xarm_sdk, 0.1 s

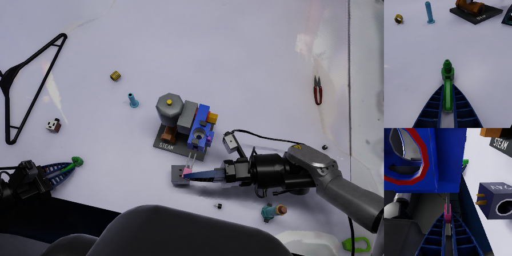R 250 18 108, -27 96 0, 0 0 -100, 9. L 219 377 9, 67 -56 -48, -63 -77 0, 14. Camera 127 -17 776, 36 8 -93, 22 -98 0
right.set_servo_cartesian([250.4, 18.1, 108.4, -90.0, 0.0, 15.7])
right.set_gripper_position(71)
left.set_servo_cartesian([218.6, 376.7, 8.5, 179.5, -61.0, -39.0])
left.set_gripper_position(115)

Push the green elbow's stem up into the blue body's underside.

right.set_gripper_position(0)
left.set_servo_cartesian([228.9, 370.1, 31.4, 183.3, -63.1, -44.5])
left.set_gripper_position(0)
